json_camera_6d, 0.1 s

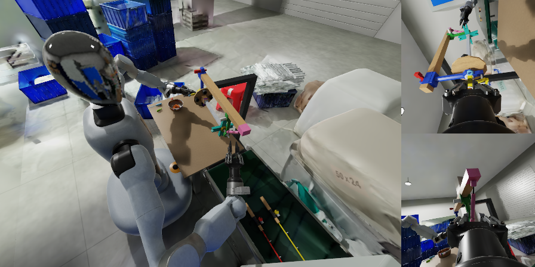R 164 48 796, 2 -95 33, 96 11 25, 28. L -38 -298 1169, 87 27 -41, 20 58 79, 14. Camera 1304, 0 -65 -76
{"right": {"position": [0.164, 0.048, 0.796], "rotation": [0.270, -0.307, -0.912, 0.963, 0.109, 0.248], "gripper": 0.028}, "left": {"position": [-0.038, -0.298, 1.169], "rotation": [-0.447, 0.773, -0.450, 0.196, 0.576, 0.794], "gripper": 0.014}}

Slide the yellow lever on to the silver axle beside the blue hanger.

{"right": {"position": [0.164, 0.048, 0.796], "rotation": [0.270, -0.306, -0.913, 0.962, 0.109, 0.249], "gripper": 0.028}, "left": {"position": [-0.036, -0.295, 1.165], "rotation": [-0.445, 0.775, -0.450, 0.197, 0.575, 0.794], "gripper": 0.000}}
